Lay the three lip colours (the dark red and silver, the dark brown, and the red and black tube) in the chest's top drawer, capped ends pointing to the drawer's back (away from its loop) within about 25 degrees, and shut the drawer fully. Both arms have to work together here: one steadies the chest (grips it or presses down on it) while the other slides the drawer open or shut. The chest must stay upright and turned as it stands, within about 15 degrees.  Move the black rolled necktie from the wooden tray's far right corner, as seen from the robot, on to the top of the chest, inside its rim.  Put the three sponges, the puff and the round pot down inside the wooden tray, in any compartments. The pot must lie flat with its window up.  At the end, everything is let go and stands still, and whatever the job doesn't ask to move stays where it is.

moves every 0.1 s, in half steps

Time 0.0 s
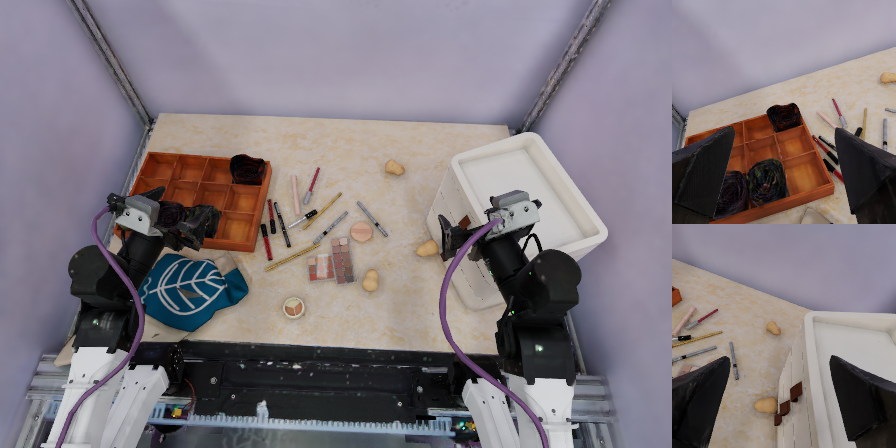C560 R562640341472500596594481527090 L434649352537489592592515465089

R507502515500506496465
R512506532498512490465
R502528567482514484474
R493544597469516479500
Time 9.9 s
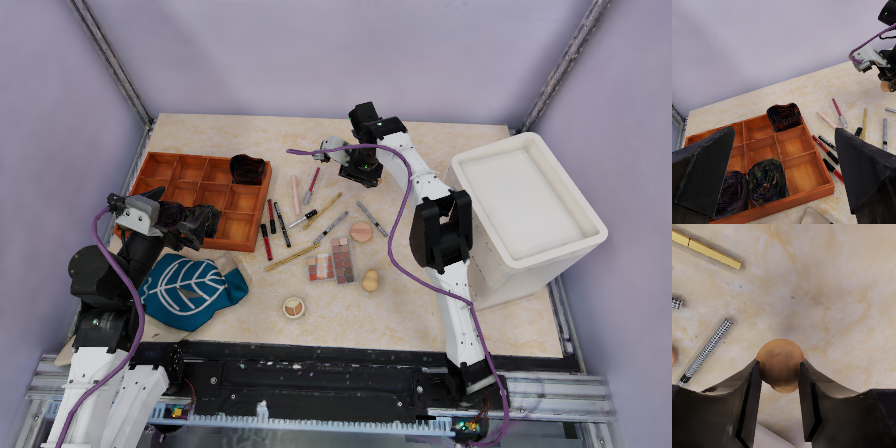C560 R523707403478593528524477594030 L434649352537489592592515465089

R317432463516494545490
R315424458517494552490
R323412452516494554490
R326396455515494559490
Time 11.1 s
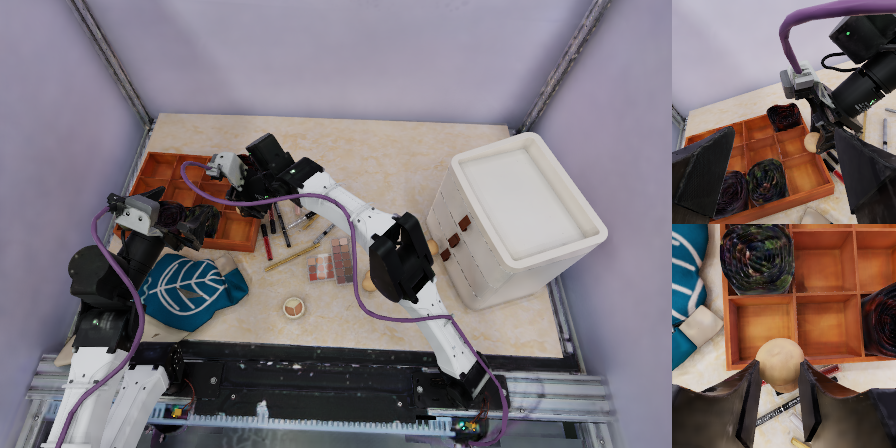C560 R447694373423562513514497599030 L434649352537489592592515465089

R411536483495488528490
R442540497499492522490
R470524511505496515490
R482516514509498511490
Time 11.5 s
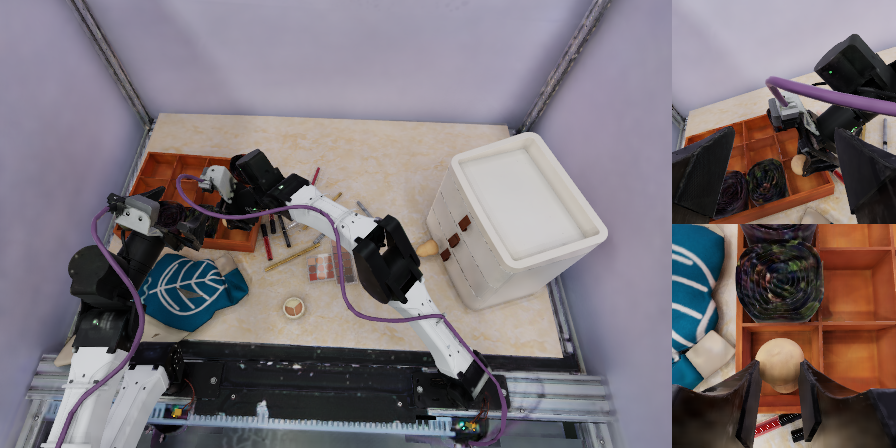C560 R439702370418557508511502599030 L434649352537489592592515465089

R489514514509500509490
R491518510508500507490
R493522510505500506490
R493518510505500506490
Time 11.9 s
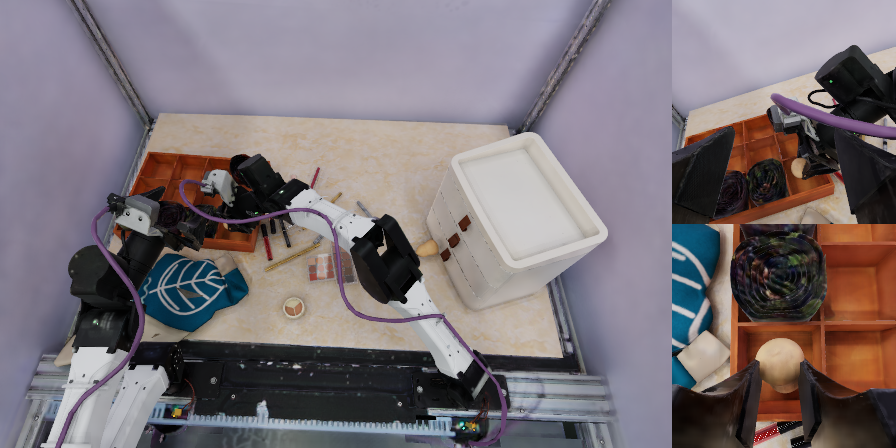C560 R439706370418556509511501599030 L434649352537489592592515465089

R492516512507500506490
R493522510504500505490
R495526509
R497530508
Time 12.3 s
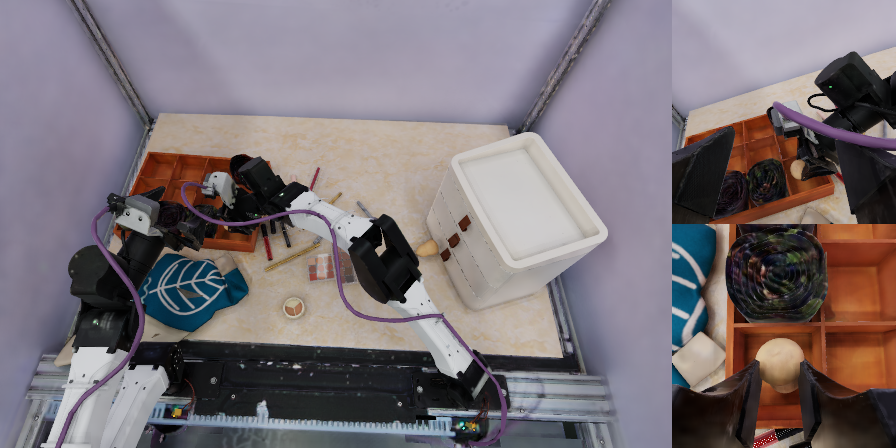C560 R439708371418556509511500599030 L434649352537489592592515465089

R500530504503498501490
R502528504500500500490
R500518504
R500512504
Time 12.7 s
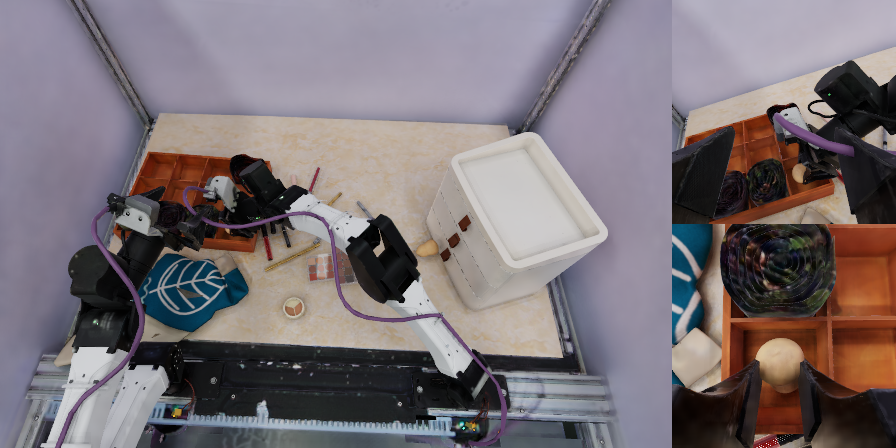C560 R439712370418557509511501599030 L434649352537489592592515465089

R500508504
R500508504
R499504507
R499502507
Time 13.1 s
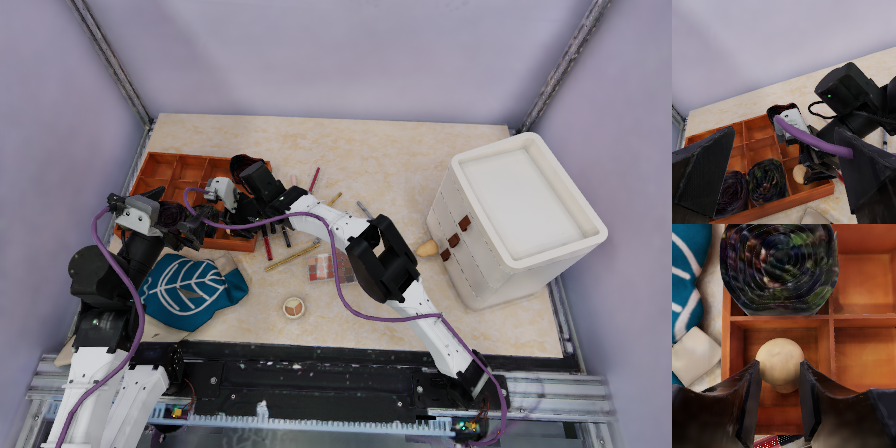C560 R439712370418557508511502599030 L434649352537489592592515465089

R499502507
R499502507
R500502504
hold
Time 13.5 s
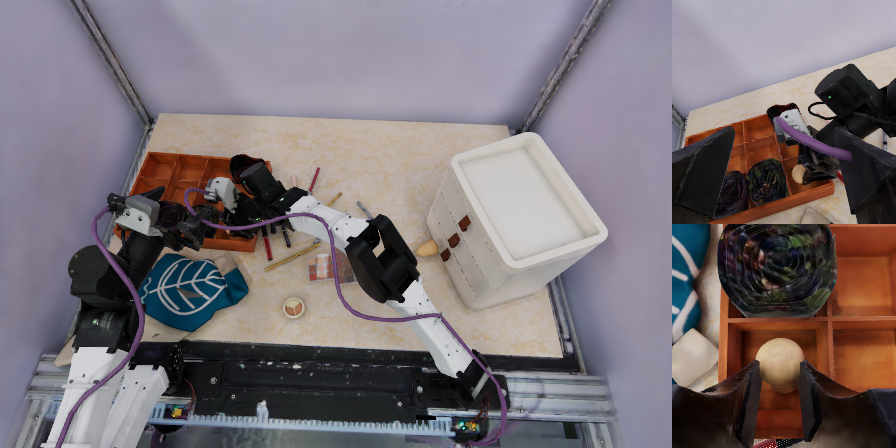C560 R439713371418556509511501599030 L434649352537489592592515465089

hold
hold
hold
hold
R502500499500498500522
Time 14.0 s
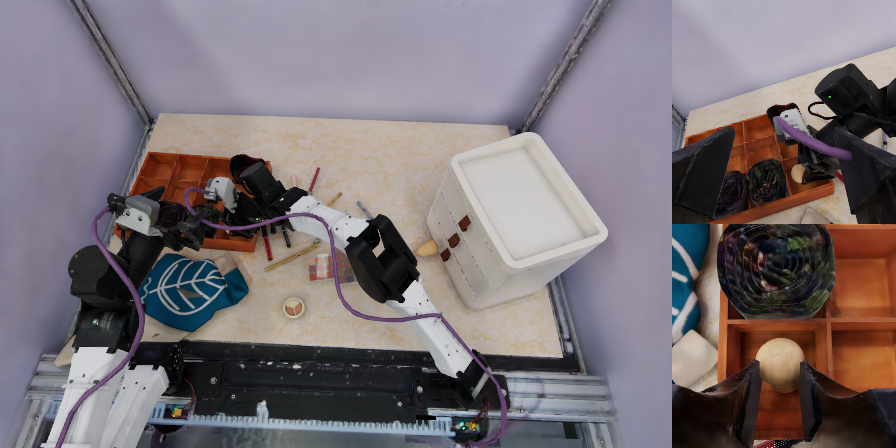C560 R439712371418556509511500599030 L434649352537489592592515465089

R502502499500498500522
R502500499500498500520
R499502498
hold
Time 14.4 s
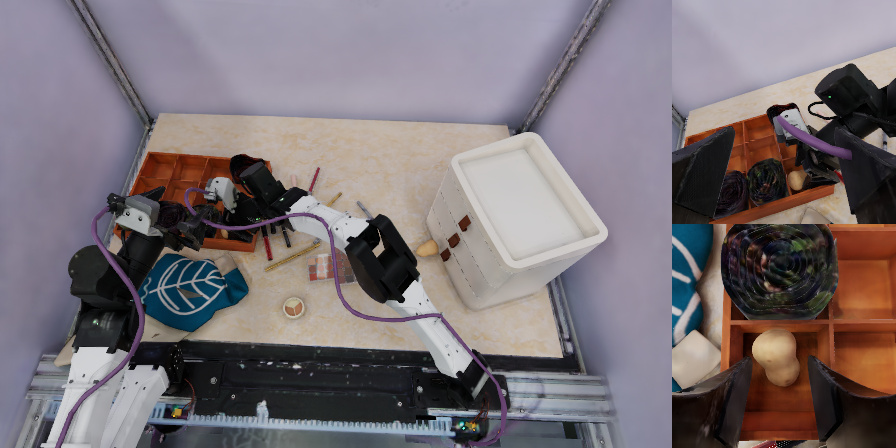C560 R438712370417555508511501599050 L434649352537489592592515465089

hold
hold
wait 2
R506494495498500496500
R511484491494502492500
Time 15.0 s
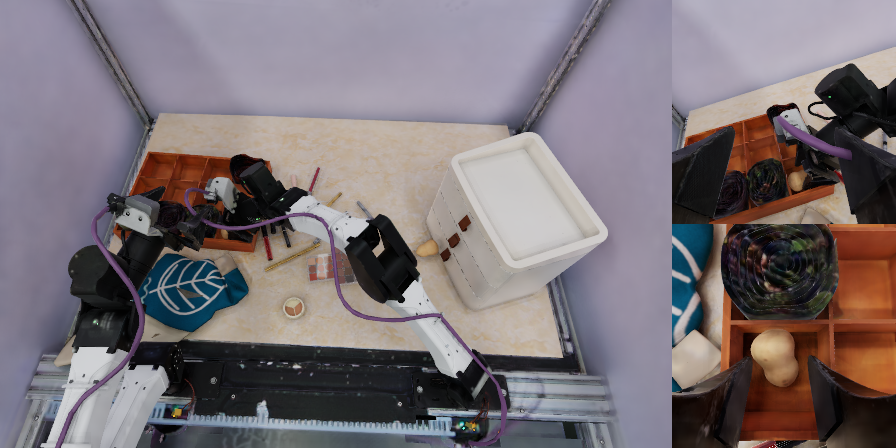C560 R438712370417555508510501599050 L434649352537489592592515465089

R504442494496502500500
R496400500499502507500
R502348514502508525500
R508300527509512544500
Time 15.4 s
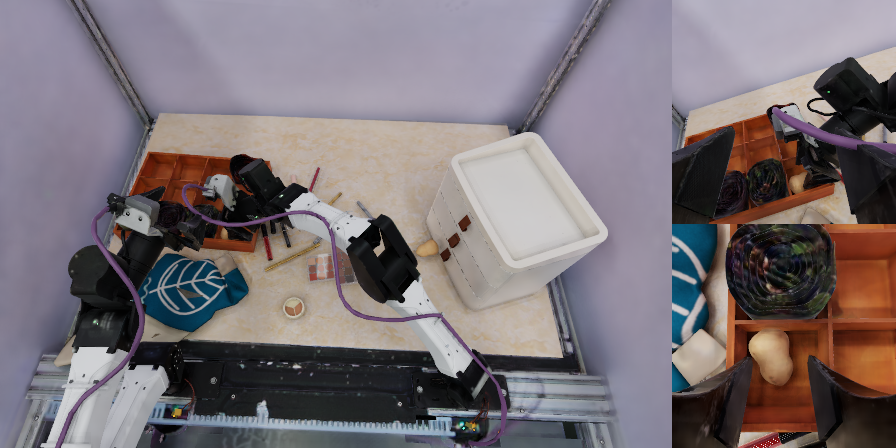C560 R439710370418557507511503599050 L434649352537489592592515465089

R545284552513518562500
R580270580521522576500
R613302611526524583500
R628342629530524583500
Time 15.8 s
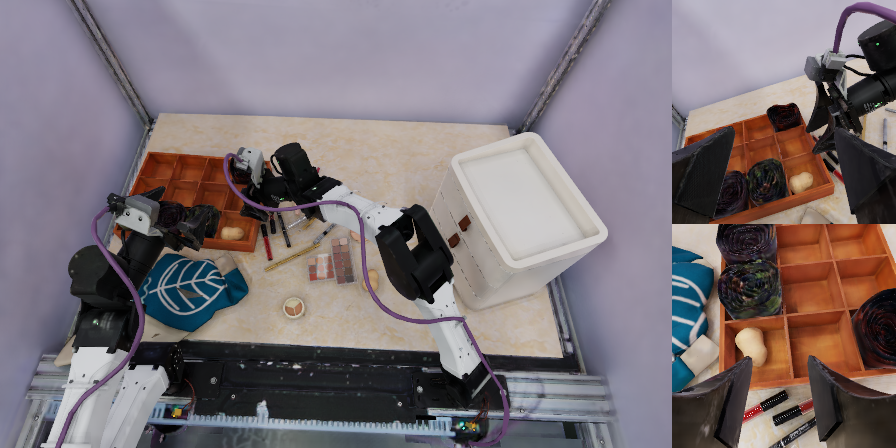C560 R452693380408533519522505597050 L434649352537489592592515465089

R614404622530518572500
R595446609528512562500
R543468592526510548500
R507506580520510535500
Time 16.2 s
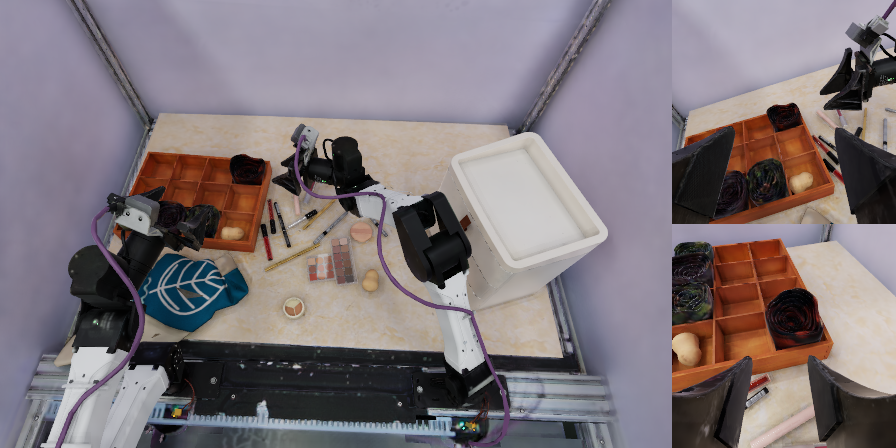C560 R469692399406507532533502595050 L434649352537489592592515465089

R471528552509508520500
R452516539508506512500
R454478529509504509500
R453454521513502510500
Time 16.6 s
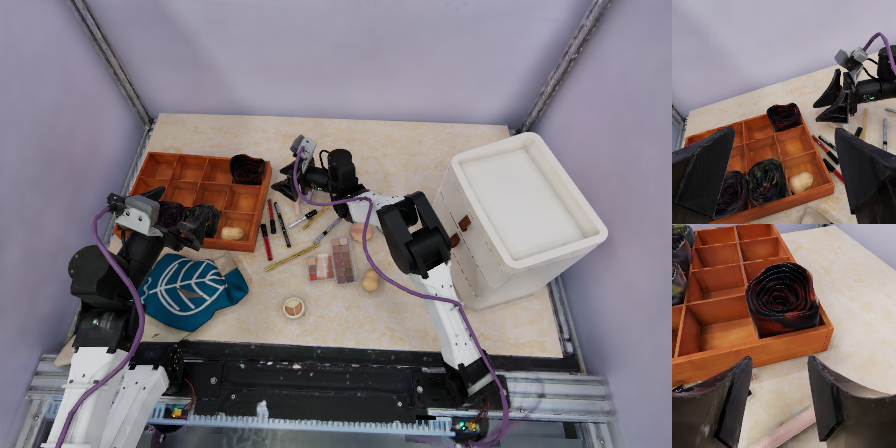C560 R465703404406505532533504594050 L434649352537489592592515465089

R460448513511500510500
R470458511510502509500
R480468509506502508500
R484470509505502506500
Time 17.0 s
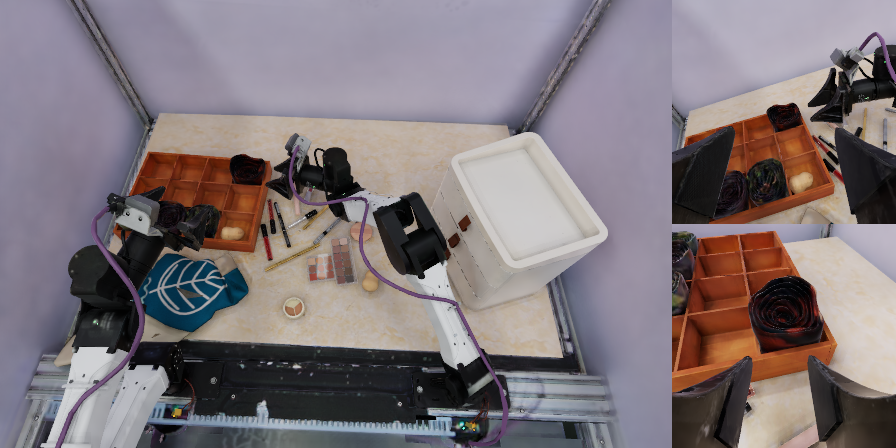C560 R462702404405504531531502595050 L434649352537489592592515465089

R484462509505504506500
R484456509508504507500
R484456509508504507500
R484456509508504507500
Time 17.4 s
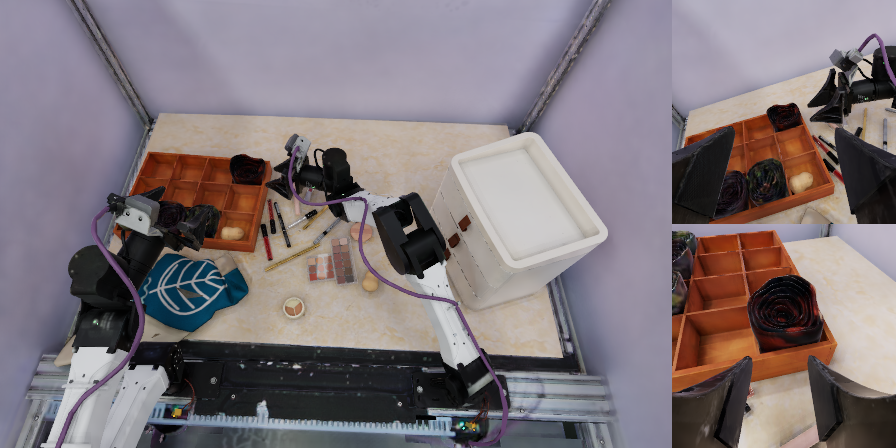C560 R462702405405503532532502595050 L434649352537489592592515465089

R486458508505502506500
R492470506504502505500
R499484503
R503494503
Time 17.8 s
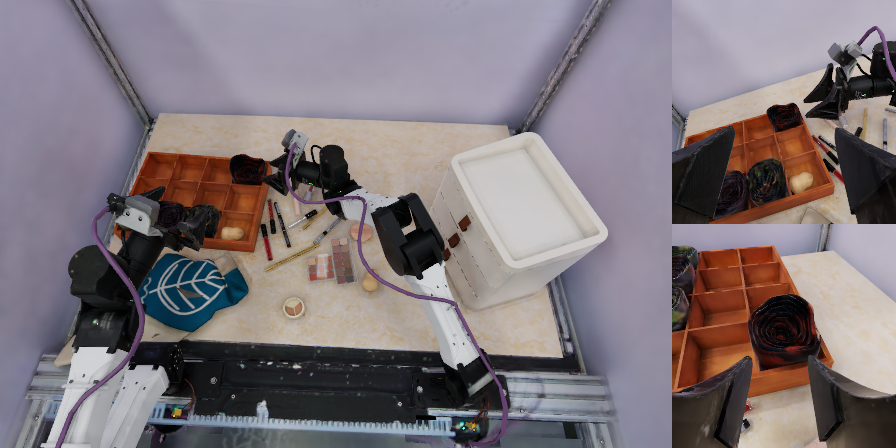C560 R460698405405500532532500595050 L434649352537489592592515465089

R503496501
R503496501
R502496499
R502496499
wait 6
R502498499500500500540
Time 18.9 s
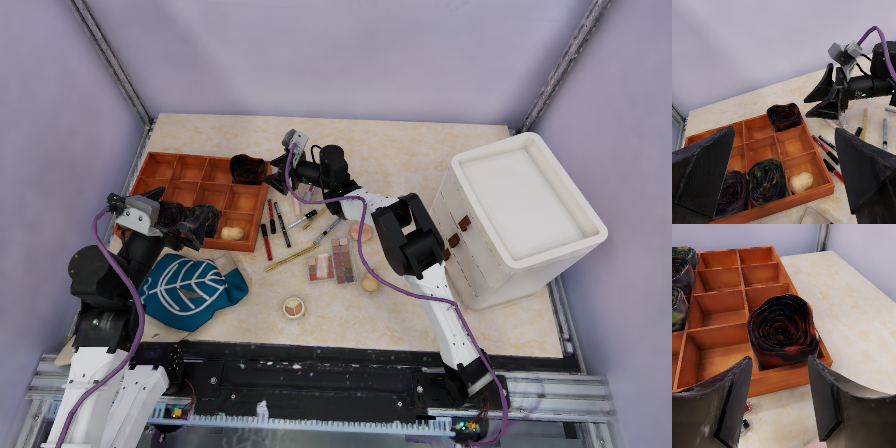C560 R460698406405500533533500595056 L434649352537489592592515465089

R502498499500500500540
R502498499500500500529
hold
hold
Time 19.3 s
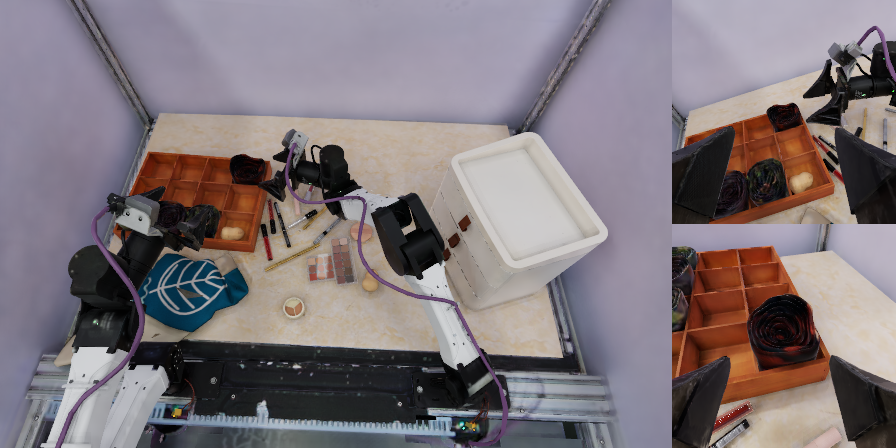C560 R460698406405500533533500595090 L434649352537489592592515465089

hold
hold
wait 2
R493508508497504499500
R481520517495510498500
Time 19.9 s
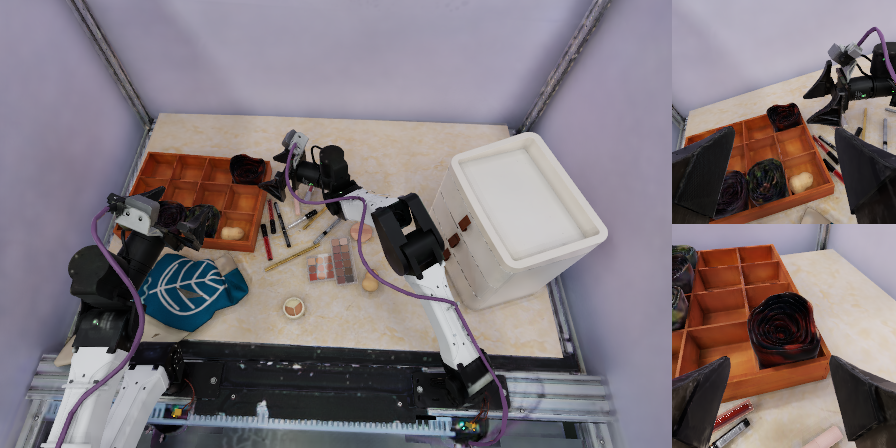C560 R460698406406500533533501594090 L434649352537489592592515465089

R465532524495510498500
R445542529495510498500
R433558526494506496500
R433588517488506492500
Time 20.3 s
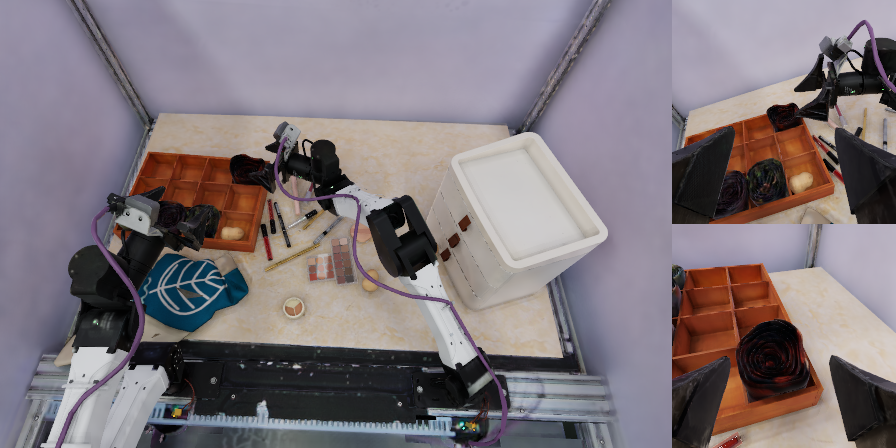C560 R455693410407496537537497593090 L434649352537489592592515465089

R440598512484504489500
R447586513485502491500
R455566516489500494500
R460554513491500495500
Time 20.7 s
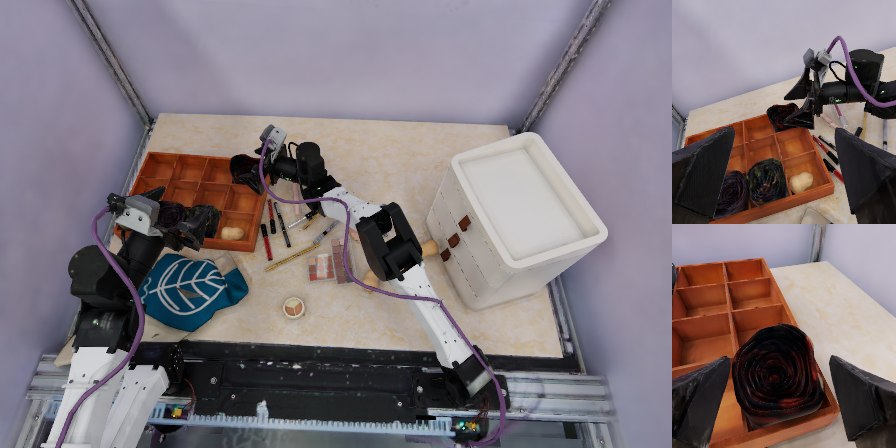C560 R447699412407498537537499593090 L434649352537489592592515465089

R468550506494500496500
R471548500494498496500
R478554495494498496500
R482556495491498495500
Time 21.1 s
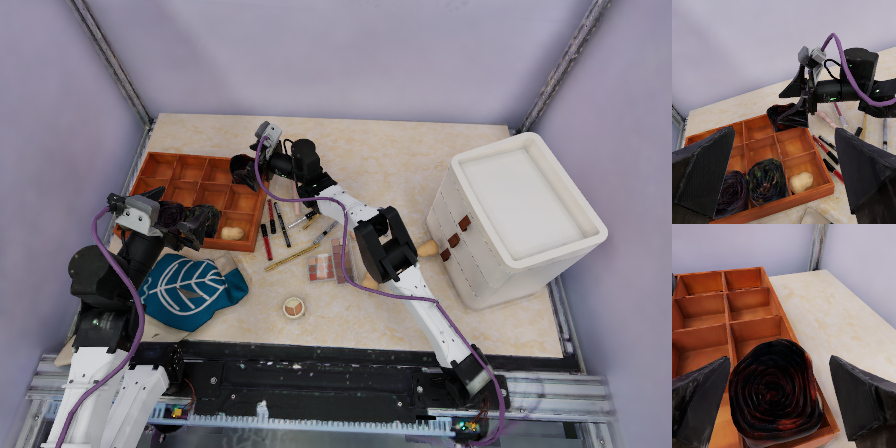C560 R444696413407496536537497593090 L434649352537489592592515465089

R487560495491498495500
R489560496491500495500
R489558496491500495500
R489558496491500495500
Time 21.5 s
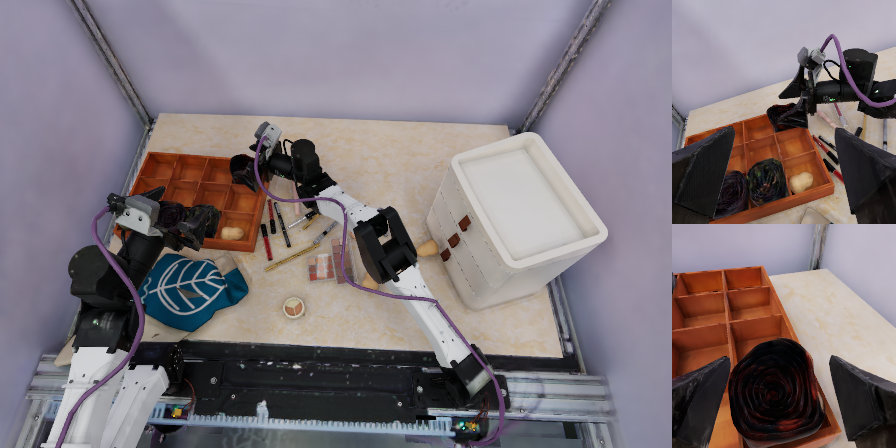C560 R443698413407496536536498593090 L434649352537489592592515465089

R489554496491500495500
R491542495494500496500
R497520497
R498496501
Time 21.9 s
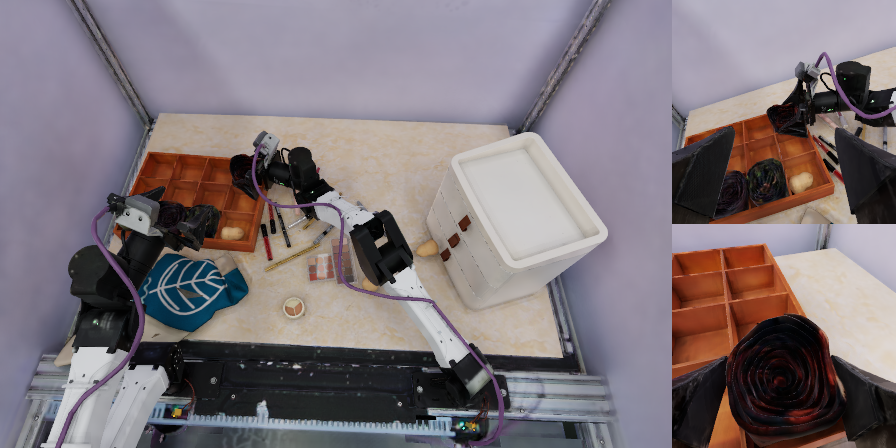C560 R442706412407501536536501593090 L434649352537489592592515465089

R502484504
R502486504
R502488504
R502490504
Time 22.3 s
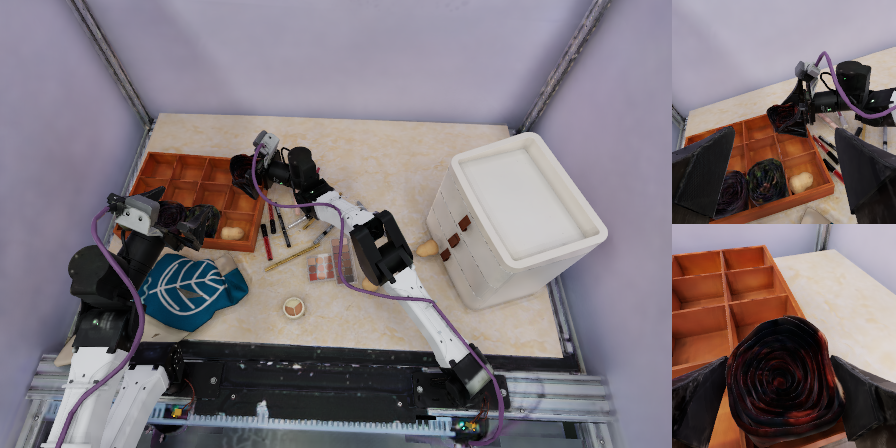C560 R442705412407500536536501593090 L434649352537489592592515465089

R501488502
R503492501
R503496501
R503496501
R503496501
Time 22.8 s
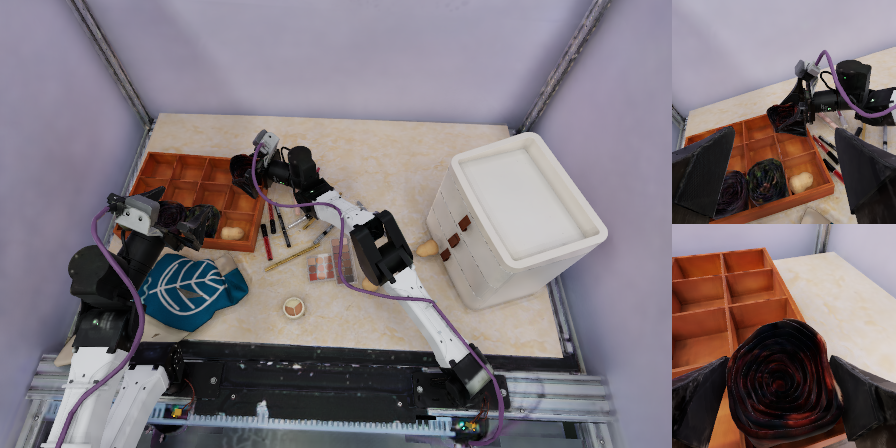C560 R442705412407500536536500593090 L434649352537489592592515465089

R503496501500500500460
R503496501500500500460
R503496501500500500460
R502498499500498500460
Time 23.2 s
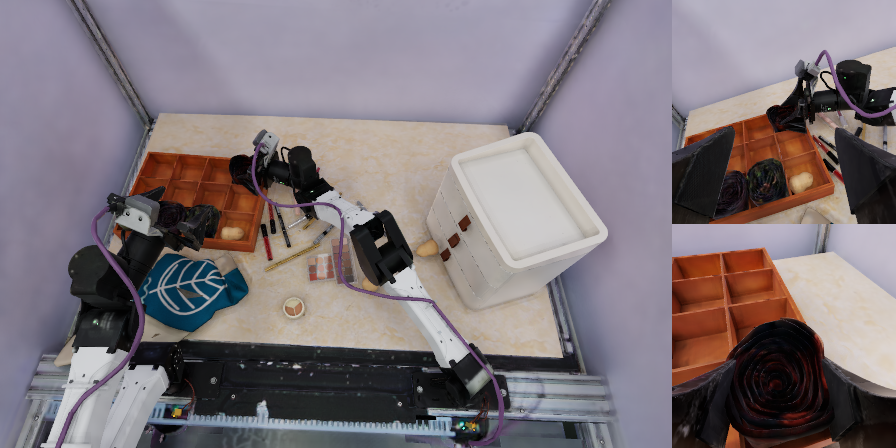C560 R442705412407500536536500593068 L434649352537489592592515465089

R502496499500498500460
R502496499500498500460
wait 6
R500484500
R500470500
R499454498
R499436498
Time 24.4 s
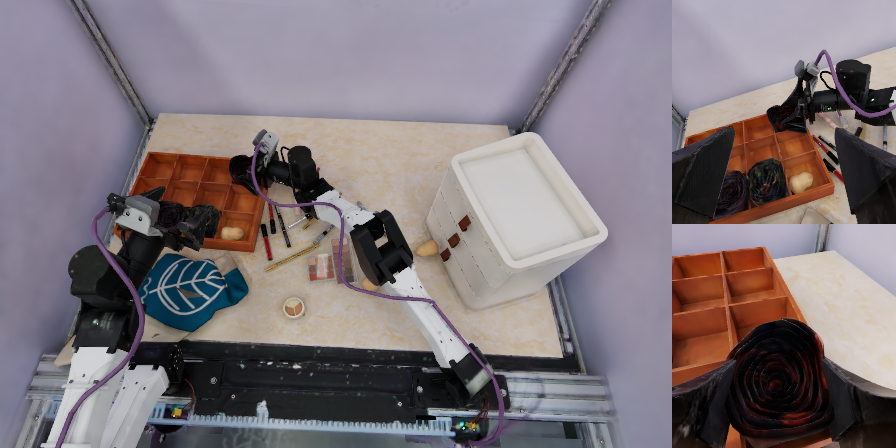C560 R442705412407501536536501593067 L434649352537489592592515465089

R499418498
R500404500
R500390500506500504490
R498384501507500506490
